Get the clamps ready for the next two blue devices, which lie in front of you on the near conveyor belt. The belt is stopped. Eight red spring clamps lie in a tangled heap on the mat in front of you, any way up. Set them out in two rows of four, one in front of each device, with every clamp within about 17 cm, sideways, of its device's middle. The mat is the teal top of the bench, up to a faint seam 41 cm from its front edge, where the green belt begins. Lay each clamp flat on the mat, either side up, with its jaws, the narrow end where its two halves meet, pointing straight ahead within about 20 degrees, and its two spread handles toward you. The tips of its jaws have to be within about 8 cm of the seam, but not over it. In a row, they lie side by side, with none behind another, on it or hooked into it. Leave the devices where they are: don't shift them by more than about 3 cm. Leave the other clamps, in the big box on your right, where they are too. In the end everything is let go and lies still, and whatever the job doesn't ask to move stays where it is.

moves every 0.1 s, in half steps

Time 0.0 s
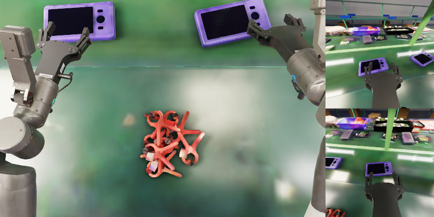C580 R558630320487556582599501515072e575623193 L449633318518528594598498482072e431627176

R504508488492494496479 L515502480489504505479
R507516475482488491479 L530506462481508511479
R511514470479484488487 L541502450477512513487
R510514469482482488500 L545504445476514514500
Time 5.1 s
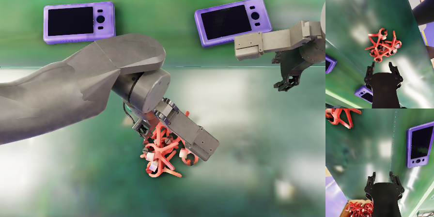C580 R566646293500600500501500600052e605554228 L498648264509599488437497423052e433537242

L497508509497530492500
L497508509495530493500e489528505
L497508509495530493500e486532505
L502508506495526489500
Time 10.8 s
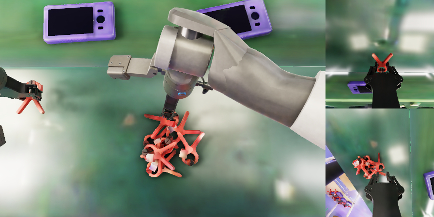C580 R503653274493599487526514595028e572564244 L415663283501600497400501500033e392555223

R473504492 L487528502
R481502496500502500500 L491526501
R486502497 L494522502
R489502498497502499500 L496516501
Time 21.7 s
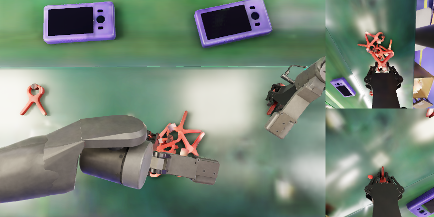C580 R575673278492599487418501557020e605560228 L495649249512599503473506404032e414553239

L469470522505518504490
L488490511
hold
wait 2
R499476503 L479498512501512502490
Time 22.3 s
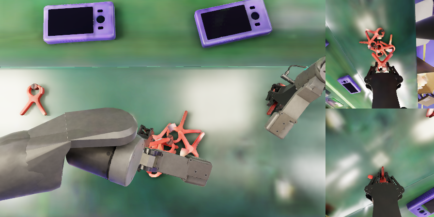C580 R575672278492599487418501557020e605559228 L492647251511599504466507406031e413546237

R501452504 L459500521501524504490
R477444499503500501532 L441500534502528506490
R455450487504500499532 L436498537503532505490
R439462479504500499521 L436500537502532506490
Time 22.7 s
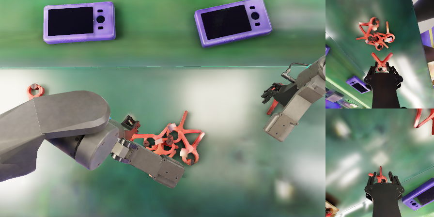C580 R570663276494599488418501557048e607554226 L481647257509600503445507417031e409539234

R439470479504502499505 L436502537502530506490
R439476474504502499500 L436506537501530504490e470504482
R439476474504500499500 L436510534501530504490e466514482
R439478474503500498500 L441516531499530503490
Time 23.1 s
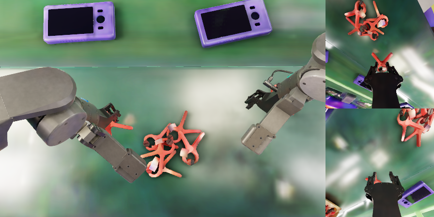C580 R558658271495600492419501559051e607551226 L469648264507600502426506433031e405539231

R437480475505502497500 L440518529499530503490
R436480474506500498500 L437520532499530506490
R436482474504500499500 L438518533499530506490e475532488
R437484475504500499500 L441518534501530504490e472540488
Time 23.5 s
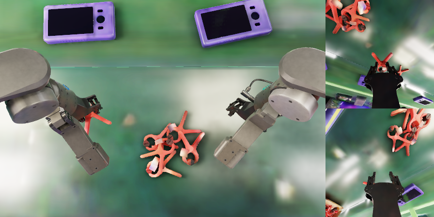C580 R546655266497600495420500560051e604550229 L456652271503600501412503453031e401541229

R436484474506500498500 L446524530498528501490
R437486473505500497500 L446522530498530501490
R436488471503500498500 L441522531499530503490
R437490473504502499500 L440526529498530504490e488534496
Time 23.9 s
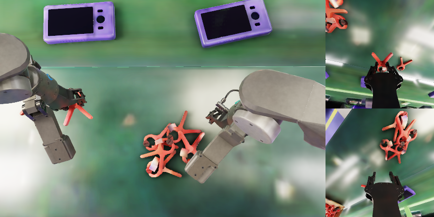C580 R534653261499600499421500562051e598549233 L445656277501600500403501476031e399545228

R437492473506502498500 L442528528498530504490e489540498
R435494472e452490529 L454540525498530501490
R434496471504500499500e446492527 L460548523498530501490
R440496476508500497500 L470552513497518502490
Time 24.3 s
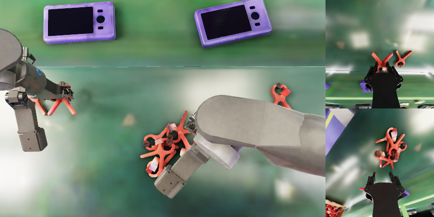C580 R521651256501600503422499563051e589548238 L435664283499600499400499498031e399552229

R437498473505500497500 L478552508497508502490
R435498472503500498500 L489542502
R441500475504502499500 L494530499e500528500
R463500485 L497516499e496520498
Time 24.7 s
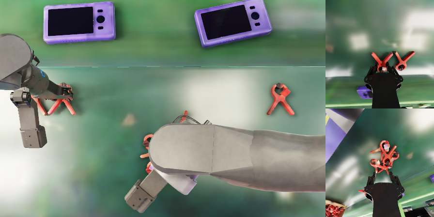C580 R510651251503600507423498563051e579549242 L433671284498600498400498501031e400557230

R469502487 L502508499499498498518
R469502487502500499500 L500502500499498498518
R469502487503500498500 L500500500500498500514
R476500490
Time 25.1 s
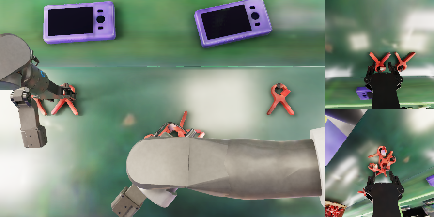C580 R504651248503600508423497563051e573550244 L432671284498600498400498500047e400558230

R484500494
R486500497502502499500
R487502495
R485502493
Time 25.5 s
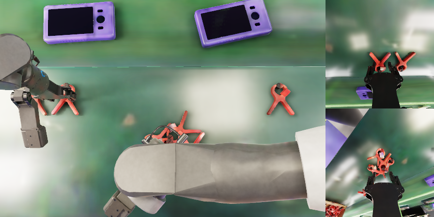C580 R501652247504599509423497564051e570551244 L433671284499600498400499500047e400558230

R487502495502502499500
R487500495
R491500497
hold
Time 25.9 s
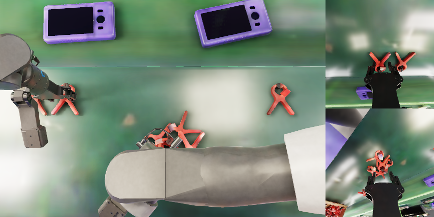C580 R499652247504599510423497564051e567551245 L432671284499600498400498500047e400558230

hold
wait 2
L502484499
L500466500
L501442504
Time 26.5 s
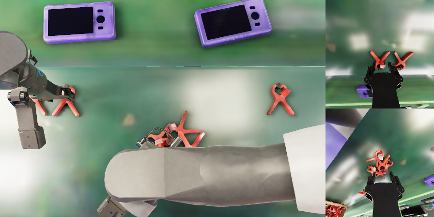C580 R499652247504599510423497564051e567551245 L433667283498600498400498499047e399556229

L499432506
L500436507
L500444507
L499456506
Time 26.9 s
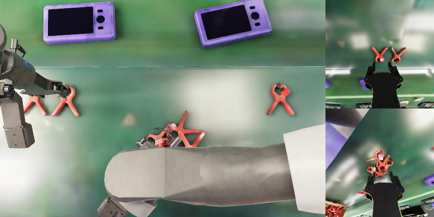C580 R499652247504599510423497564051e567551245 L433656283499600498400499499047e397550227

L498466504
L499482503
L499492503
hold
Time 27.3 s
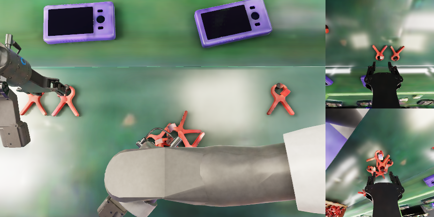C580 R499652247504599510423497564051e567552245 L433653284499600498400499499047e396548226

hold
R500522500501500502500
R500544500
R502558499501500502500
R501560502502500503500
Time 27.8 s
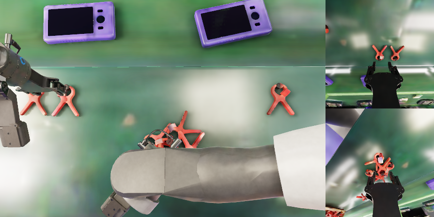C580 R499660247503599511424495564051e567557245 L433652284499600498400499500047e396548226

R501554502
R501546502
R501534504
R502526503e507528495
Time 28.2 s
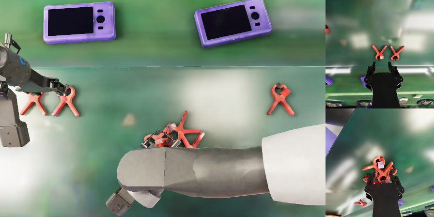C580 R499668247502599511424494564051e566563245 L433652284499600498400499500047e396548226

R502514503501500502466e508520497
R502504499498502501467
R498498504501500502478
R499500503501500502484
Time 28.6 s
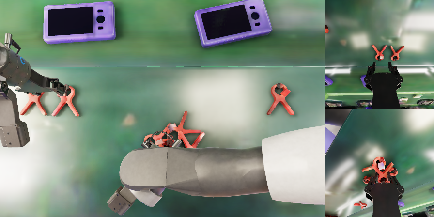C580 R499670247502599511424494565034e567564244 L433652284499600498400499500047e396548226

R499500503500500500485
R499498503500500500485
R501480502
R501462502
R512434511500492500490
R526416516499486498490
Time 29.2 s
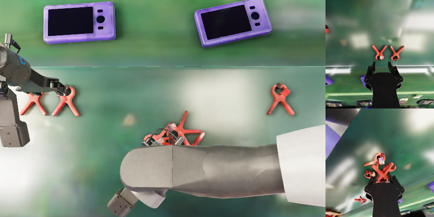C580 R501660248502599510422495562034e570558244 L433652284499600498400499500047e396548226

R534424525499476498490
R537442525496468498490
R525472519498482497490
R511492509
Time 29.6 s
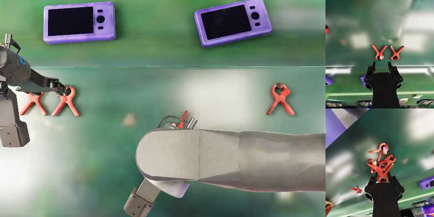C580 R506650252501600508413497550034e576548243 L433652284499600498400499500047e396548226

hold
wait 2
R522502511498494501490 L517500486502486499500
R541500525498488501490 L535500473502472499500
R557500536500488500490 L547500465501466497500
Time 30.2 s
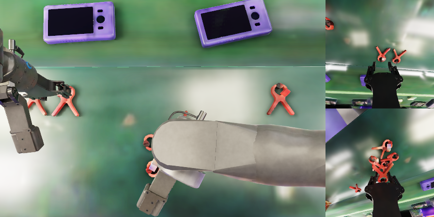C580 R511651254501600507410497544034e581547241 L437652280500600499401499486047e396548226

R558500538498486501490 L550500463501464497500
R561502538498486501490 L550500463502464499500
R562502540501488502490 L552500462502464499500
R561506538501488502490 L554498463502464496500
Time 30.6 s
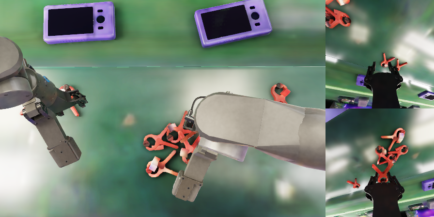C580 R523651261499600506406497534034e590545237 L448652273501600500409501458047e396547226

R561508538498486501490 L554498463502466496500
R561512538498486501490 L553500461501466497500
R561514538500488500490 L555502460501464497500
R561516536498488501490 L555502460501464497500
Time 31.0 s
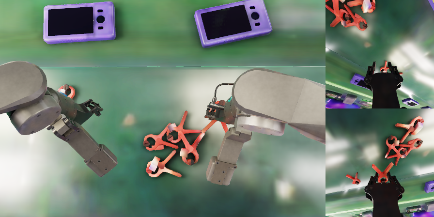C580 R535654268497600504403496522034e596545234 L458652266502600502424503435047e397548227

R559518537499488503490 L558504460499466496500
R561518538501488502490 L558504460499466496500
R560520534498486501490 L556502461499464496500
R560522534498486501490e523526487 L558502460499464496500
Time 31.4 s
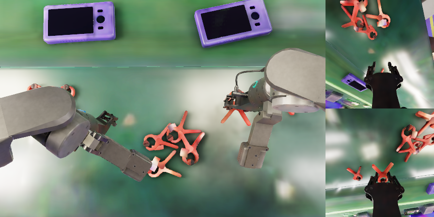C580 R547657276496600504401495511034e600547231 L469652258504600503445504417047e399552229

R561526536498488501490e521532488 L558504460501464497500
R548536530499488503490 L556504459499466496500
R542544529499488503490 L556504459499466496500
R532550519498492501490 L558504460499464496500
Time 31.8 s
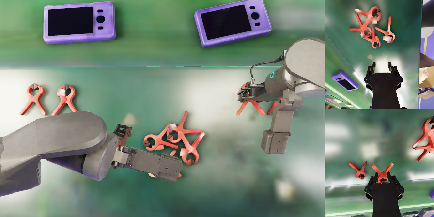C580 R557665282494600503400494502033e602553230 L479653251504600504470506405047e403558232

R525552512 L559504459498464494500
R512542504 L558504457498464494500
R508530502e500526500 L552504459498468494500e549468532
R503516501e503518498 L529502482503476501500e545454530
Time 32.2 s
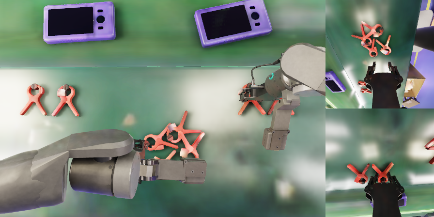C580 R559672283494600502400494501033e601557231 L490654244508600503491504400047e409563236

R500506500499500503515 L525502483504474502500e541470525
R500500500501500502515 L524502486503476501500
R501500502500500500512 L523500487502482499500
L521502485499486498500e521496510
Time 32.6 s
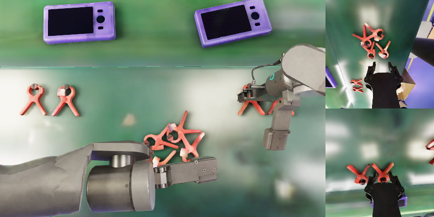C580 R560673283494600502400494501047e601558231 L495654240508600505507504400047e414562239

L516502491500492500500e524476513
L508500502503492501500
L508500497502488499500
L511502495502486499500e521470510
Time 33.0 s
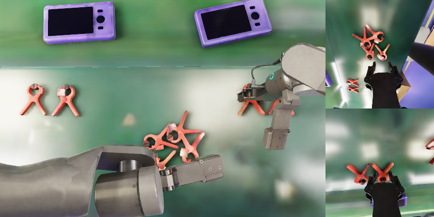C580 R560672283494600502400494501047e601558231 L497654238508600505516504401047e418559240

L513502491499488498500e530458511
L506500498503490501500
L501500502503494501500
hold
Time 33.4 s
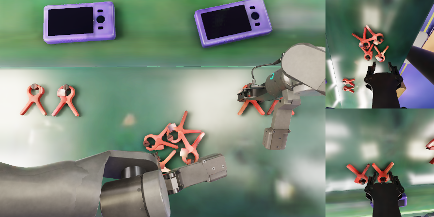C580 R560672283494600502400494501047e601558231 L499654238508599506522504402047e422555242

hold
hold
L504522502497500507500
L508544504494500512500
L507560503492500513500
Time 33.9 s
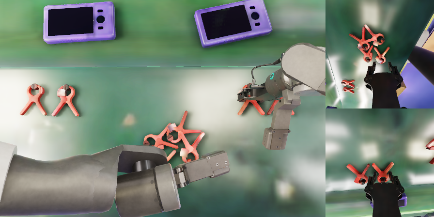C580 R560672283494600502400494501047e601558231 L500660238503600504521503402047e427556243

L506564501492500513500e568506514
L503556498492500510500e561498511
L498544508498500508500
L496534505
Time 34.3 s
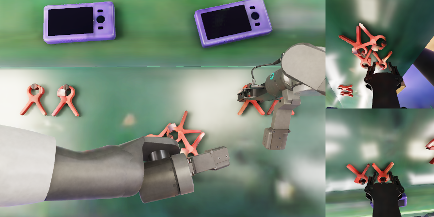C580 R560672283494600502400494501047e601558231 L500670239497600500521501402047e436558245

L499528496
L499516496500500500470e511500502
L501506497500500500470e508494502
L498500501500500500481
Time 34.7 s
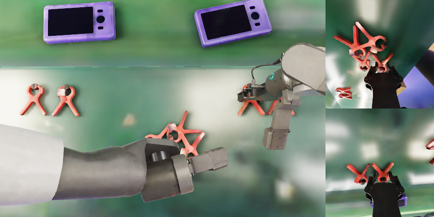C580 R560672283494600502400494501047e601558231 L500672239497600500521501402031e438559245

L500500500500500500487
L500500500500500500487
L500500500500500500487
L500482500
L498462501
